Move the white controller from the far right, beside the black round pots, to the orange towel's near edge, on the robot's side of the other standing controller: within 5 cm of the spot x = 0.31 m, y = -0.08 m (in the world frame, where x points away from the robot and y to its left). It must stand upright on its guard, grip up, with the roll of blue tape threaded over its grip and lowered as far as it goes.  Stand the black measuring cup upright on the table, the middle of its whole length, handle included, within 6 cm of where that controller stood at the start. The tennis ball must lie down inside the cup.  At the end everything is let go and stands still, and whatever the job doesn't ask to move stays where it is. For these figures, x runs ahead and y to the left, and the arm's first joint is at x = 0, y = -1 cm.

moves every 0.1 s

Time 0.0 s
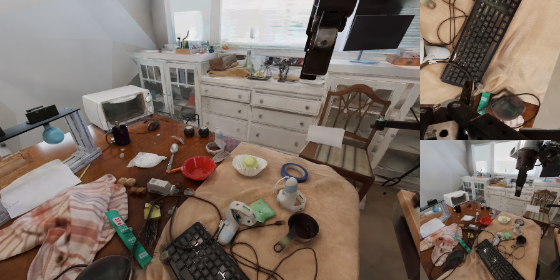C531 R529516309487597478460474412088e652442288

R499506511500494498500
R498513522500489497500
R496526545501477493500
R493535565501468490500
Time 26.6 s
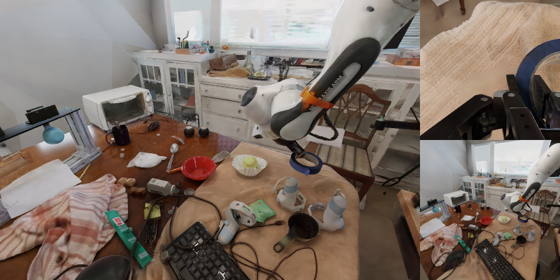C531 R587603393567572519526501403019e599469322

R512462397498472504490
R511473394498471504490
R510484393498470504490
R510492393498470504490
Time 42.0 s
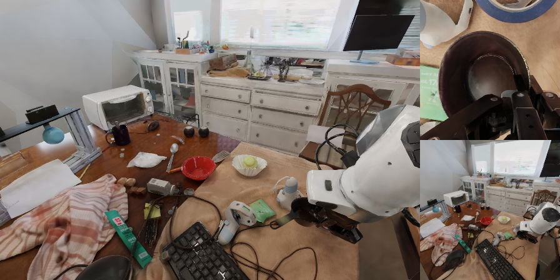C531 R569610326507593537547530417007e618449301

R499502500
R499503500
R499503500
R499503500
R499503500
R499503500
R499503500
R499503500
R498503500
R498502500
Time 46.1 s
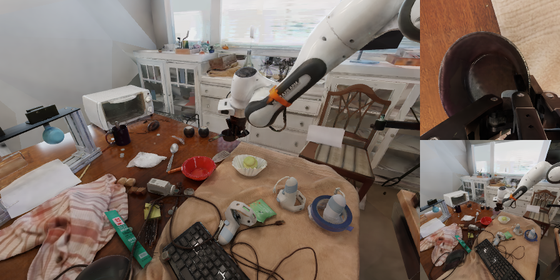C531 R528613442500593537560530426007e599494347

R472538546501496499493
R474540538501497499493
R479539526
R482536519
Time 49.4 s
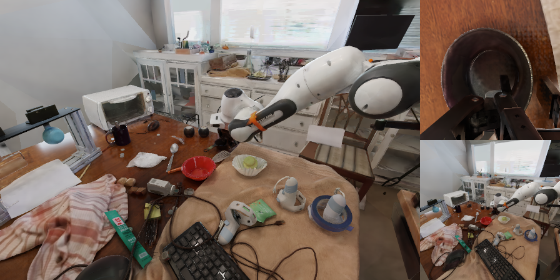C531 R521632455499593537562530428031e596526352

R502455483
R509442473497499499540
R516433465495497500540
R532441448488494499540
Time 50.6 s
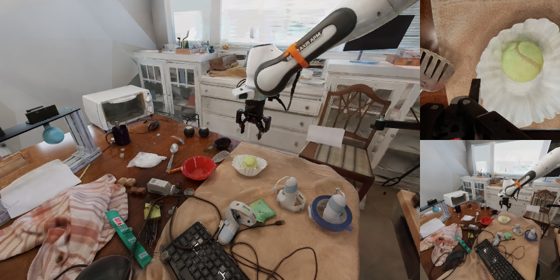C531 R543600421499600502578502437077e616476347

R510494479497497499500
R506497487
R504498490
R503497492
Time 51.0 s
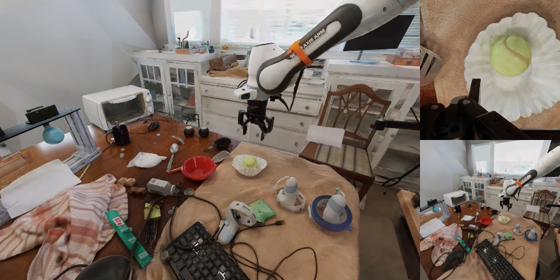C531 R544599418500600500579500439077e617474346

R503496493
R502496495
R502496497
R502498499
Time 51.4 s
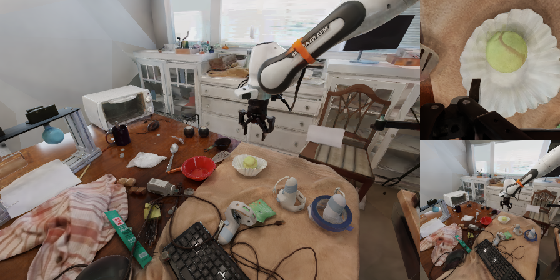C531 R545598416500600500579500439077e617473345

hold
hold
R499502501
R498502502
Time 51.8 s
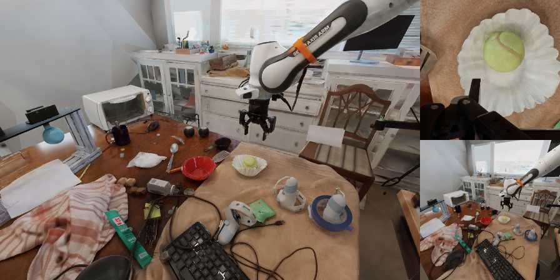C531 R545598416500600499579499439077e618472345

R498501502
R498501502
R498501502
R498501502
R498501502
R498501502
R498501502
R499501502
R499502502
R499502501
R499502501
R499502501
R499510501500496500500
R498519501500492500500
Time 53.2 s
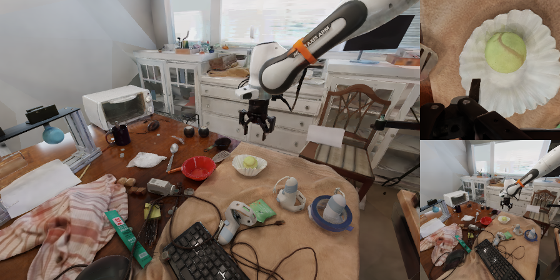C531 R545599416500600500580500440077e618473345

R498534500500484500500
R497547500500479501500
R496552500499480501500
R496553501499484501500
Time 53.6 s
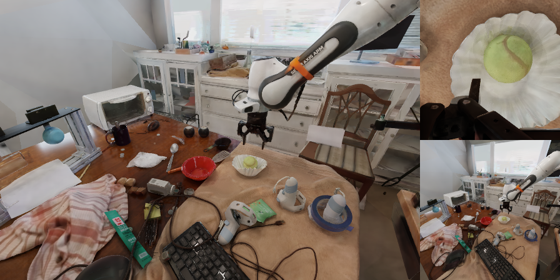C531 R545611415500600500590500456077e616479349

R497547503499490501500
R497542506500494501500
R498535507
R499531508
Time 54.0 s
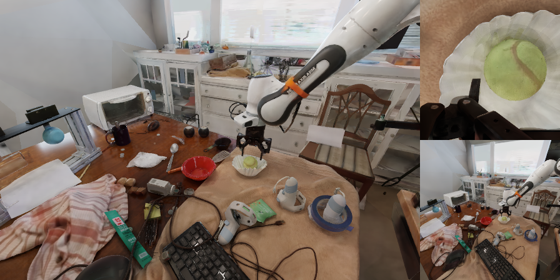C531 R544624414499600499592501461077e614486353

R499525507
R499521507
R498516507
R498512506
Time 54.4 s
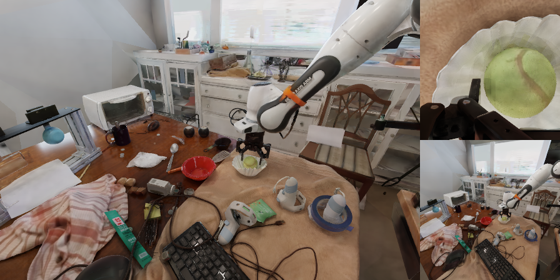C531 R544630415499600499592501461077e613491355

R499507506
R499504506
R499502505
R499501505
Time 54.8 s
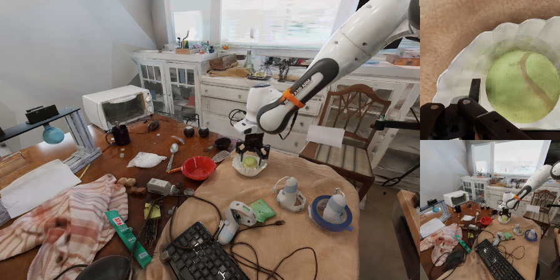C531 R544631415498600499592501461077e613492355

R500501505501499498460
R500501504501499498460
R500501503501499499460
R500501501500500499460
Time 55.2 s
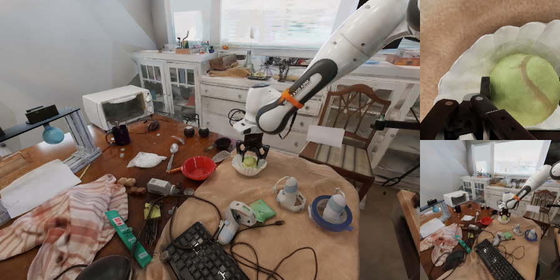C531 R544632416499600500592501462062e612492355

R501501501500500499460
R501501500499500500460
R501501500499501500460
hold
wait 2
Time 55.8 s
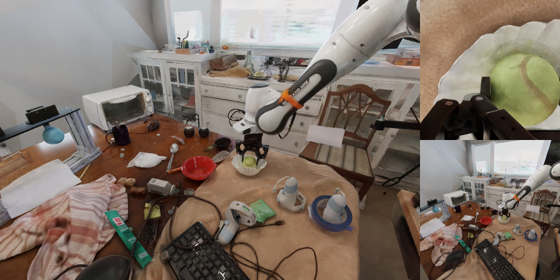C531 R544632417499600501593501462062e611492355

hold
R501491499
R501482498
R501458499
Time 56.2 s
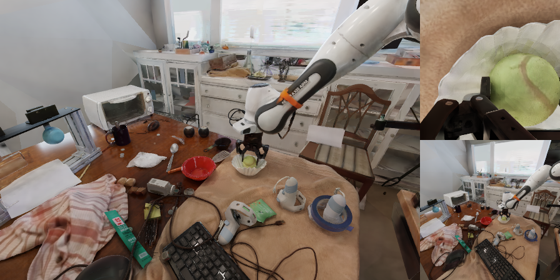C531 R544631417499600500592501461062e612492354

R501434498
R486429513509488497490
R472433527519477494490
R459455540528468493490
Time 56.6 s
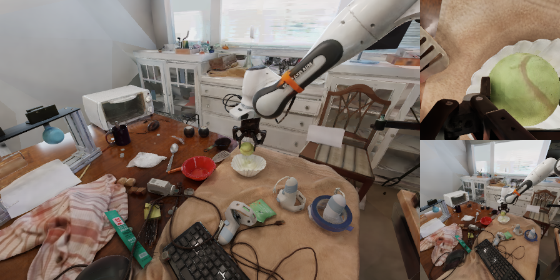C531 R538614424501599511596502473062e611486351

R449476548534463493490
R448495549533464497490
R451508548530467500490
R462513538523475502490
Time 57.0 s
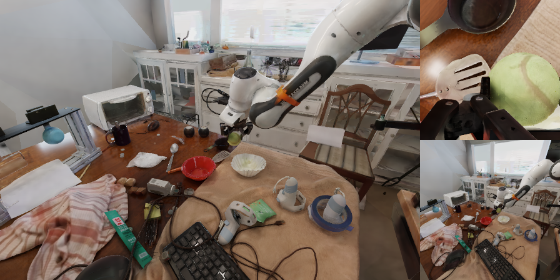C531 R525611437497591541600500507062e602490347

R471512531517481503490
R480505520510489503490
R485498512506494503490
R488494506504497503490
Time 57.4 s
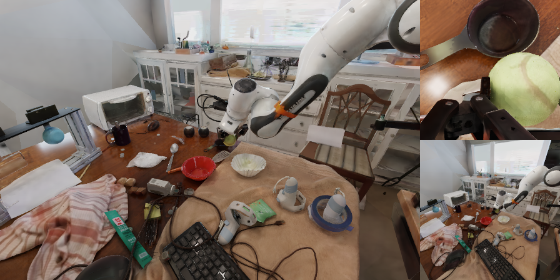C531 R521615442493587548598498518062e599497348

R490492503503497503490
R492493501503498503490
R493495500502498503490
R496496500502499503490
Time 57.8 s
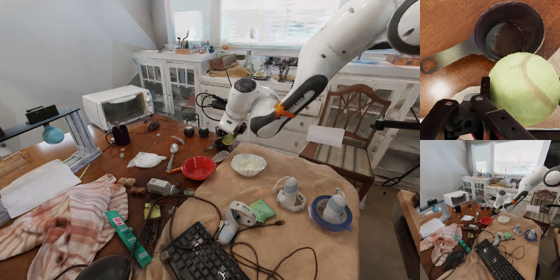C531 R519614443490586550598499521062e599497348

R498498499
hold
R501500498
R501501497
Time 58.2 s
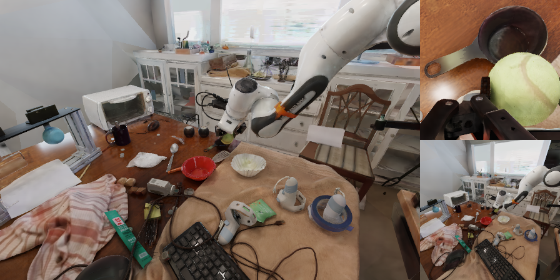C531 R519613444489585551598501520062e599497348

R502501497
R502500498
R502500499
hold
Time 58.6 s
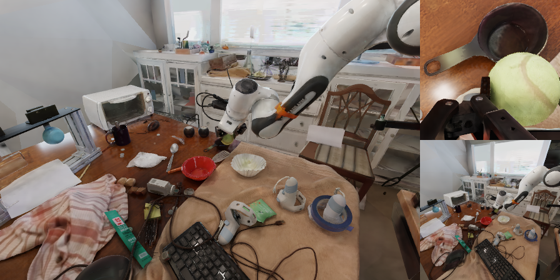C531 R519614443489585551598501520062e599497348

R501498500
R500498499
R500498499
R500498499
R500498499
R501498499
R501498499
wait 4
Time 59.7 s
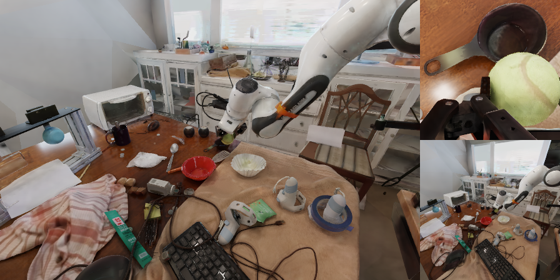C531 R519613443489585551598501520062e599496348

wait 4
R497503510
R495505520
R492509535
R489514549
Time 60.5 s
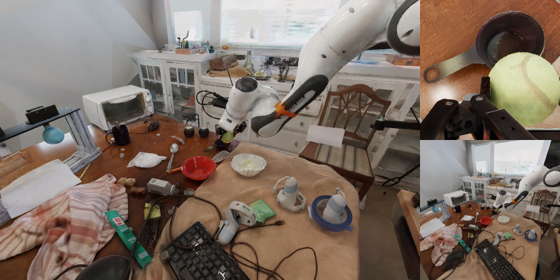C531 R519612446489585552598501520062e599498349

R487523552
R486530551
R487537540
R489541530
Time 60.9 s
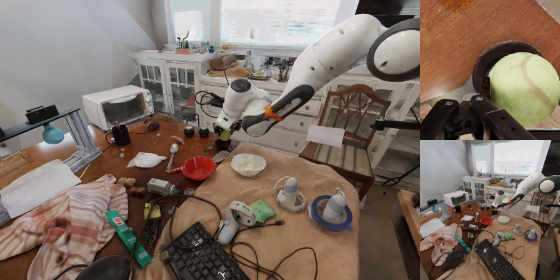C531 R517617458489585552598500520062e599511353

R491539520
R493534514
R495526511
R497519510
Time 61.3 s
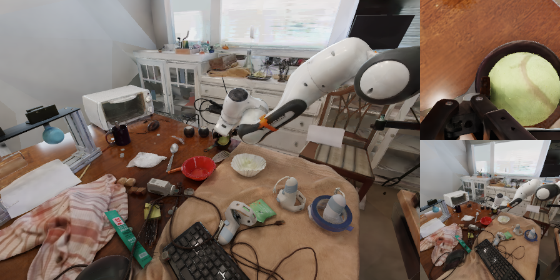C531 R515625460489585552598500520062e599522354

R498513509
R499510507
R500508506
R501508505497500499490
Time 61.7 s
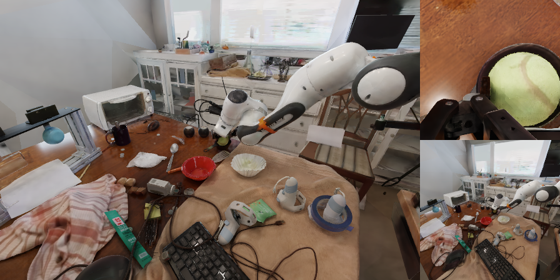C531 R515626461489584553598501520062e599525354

R501508504497500499490
R501508504497500499490
R499506505
R498500507
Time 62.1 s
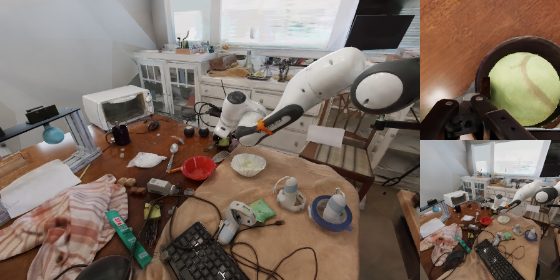C531 R516630460490586550598500520062e599528354

R498495508
R497493506
R497494503
R498496500
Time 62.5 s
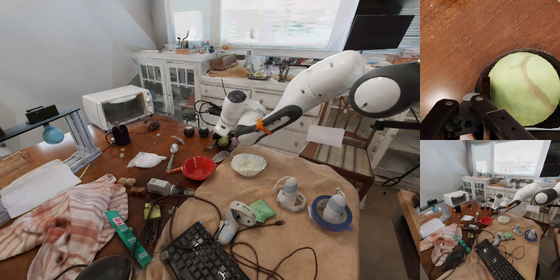C531 R515628462489586550598500520062e599530354

R499498498
R500500498
R500500498
R500500498
R500500498
R500500498
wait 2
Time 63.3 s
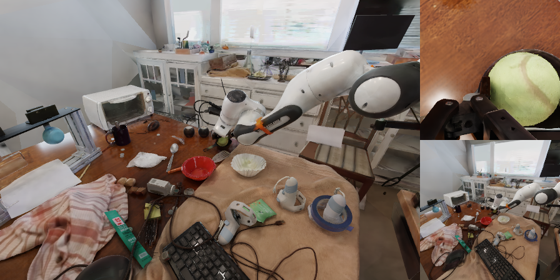C531 R515628462489586550598501520062e599530354

R502500499
R502500499
R502500500
R502499500
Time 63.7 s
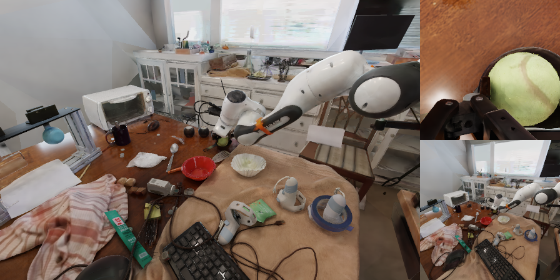C531 R515629462489586550598500520062e599530354

R502498501
R501498501
R501498501500500500515
R501498500500500500515
R501498500500500500515
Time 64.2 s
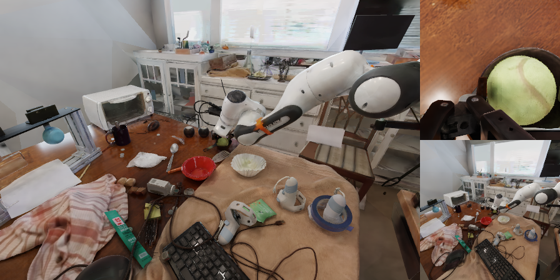C531 R515628462489586550598500520071e599530354

R500498500500500500510
R500500499
hold
R500502499
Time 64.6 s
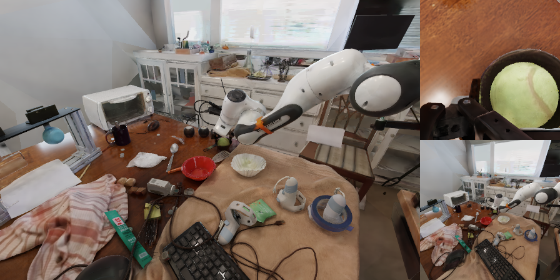C531 R515628462490586550598500520077e599529354

hold
hold
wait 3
R500490496
R501481492
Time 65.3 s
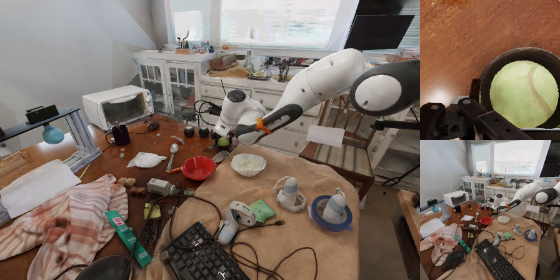C531 R515628461490586550598500521077e599527354

R503463485
R505448478
R509432469
R512421462
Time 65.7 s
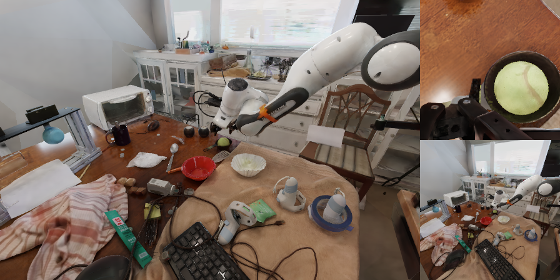C531 R514614458488586550598501520077e599512353

R515422460
R517427459
R517446465
R515462470
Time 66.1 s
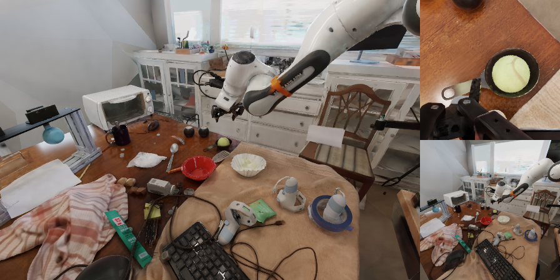C531 R516592450488585551598501520077e603490347

R511481479
R506494485
R503500491
R500502494
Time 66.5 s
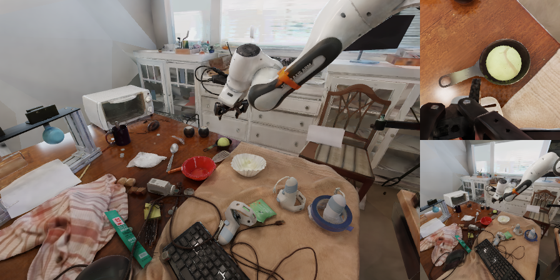C531 R519589446489586549598501520077e605484345

R498500497
R497499498
R496498499
R497498498
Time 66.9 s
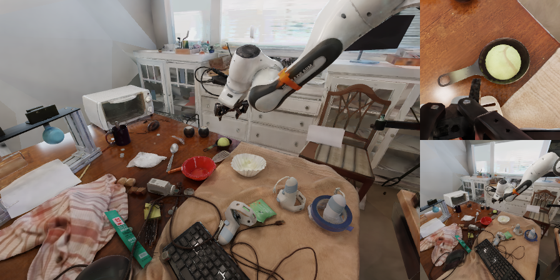C531 R519589446490586550598500520077e604484345

R497499499
hold
hold
hold
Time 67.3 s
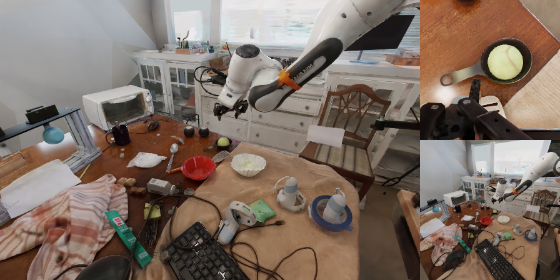C531 R518589445489586550598500520077e604484345

hold
hold
hold
hold
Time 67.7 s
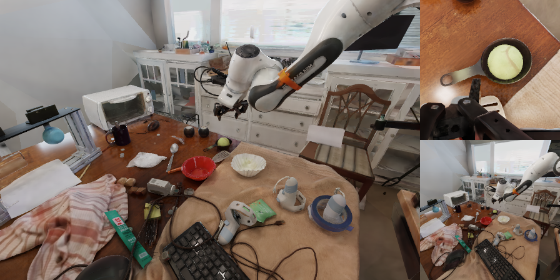C531 R518589445489586550598500520077e604484345

hold
hold
hold
hold
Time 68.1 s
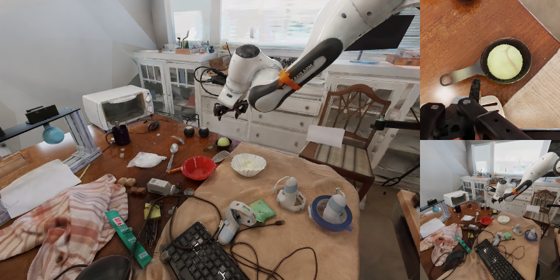C531 R518589445489586550598500520077e604484345

hold
hold
hold
hold
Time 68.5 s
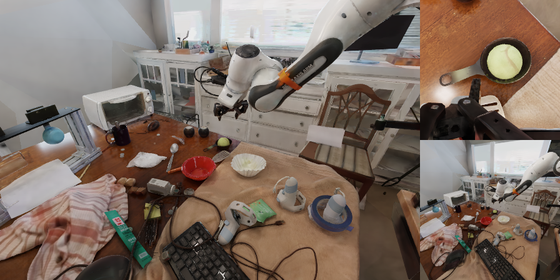C531 R518589445489586550598500520077e604484345

done
